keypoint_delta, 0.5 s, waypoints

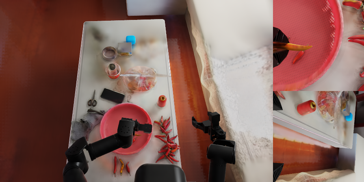R 373 1227 424, -25 57 79, 96 1 30, 94. L -42 1340 333, 2 100 1, -13 1 -99, 10. Camera 1440, -1 90 43, 100 1 0

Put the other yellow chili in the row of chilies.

L491503498497499509493500489
